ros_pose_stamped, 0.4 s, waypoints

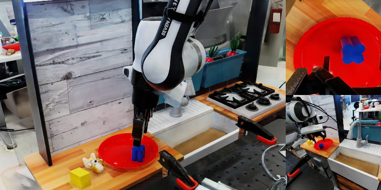R 559 63 76, 9 8 -99, -68 74 0, 70. Camera -52 464 543, 76 -51 -41, -56 -83 0
pose: {position: {x: 0.5587, y: 0.0626, z: 0.0756}, orientation: {x: -0.363, y: 0.930, z: 0.020, w: 0.055}}
gripper: {position: 0.0701}

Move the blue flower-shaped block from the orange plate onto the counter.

pose: {position: {x: 0.5593, y: 0.0682, z: 0.0281}, orientation: {x: -0.365, y: 0.929, z: 0.025, w: 0.054}}
